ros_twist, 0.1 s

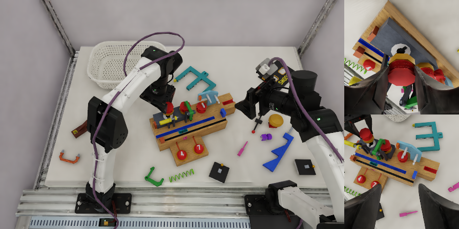R 263 -168 294, 63 65 -42, 69 -72 -8, 61. L 324 86 153, 5 12 -99, 92 -40 0, 39. Camera -182 46 958, 50 1 -86, 1 -100 -1

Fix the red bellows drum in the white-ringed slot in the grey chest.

right_twist: {linear: {x: 0.000, y: 0.000, z: 0.000}, angular: {x: 0.00, y: 0.00, z: 0.00}}
right_gripper: {position: 0.061}
left_twist: {linear: {x: -0.004, y: 0.004, z: -0.032}, angular: {x: 0.01, y: 0.02, z: 0.00}}
left_gripper: {position: 0.026}
